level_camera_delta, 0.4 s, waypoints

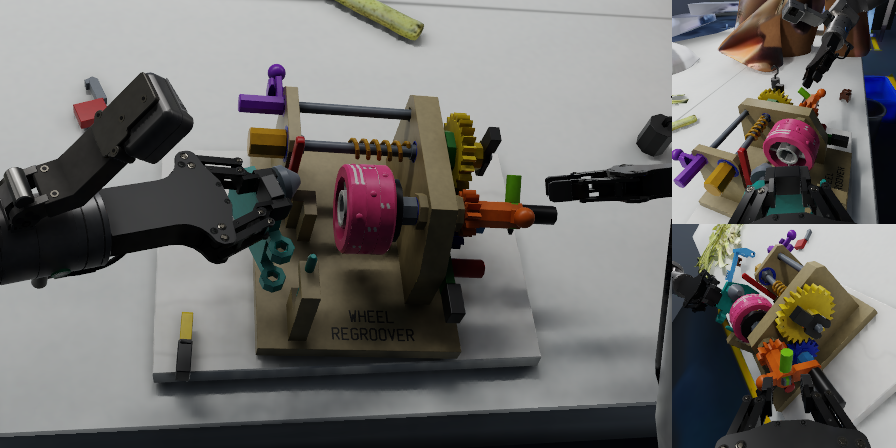R 317 603 492, -93 37 4, 29 67 69, 26. L 60 582 433, 88 18 44, 44 0 -90, 22. Camera 750, 16 81 57, 98 -19 0

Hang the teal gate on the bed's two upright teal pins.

R500500500500500500501 L504498501500500499478
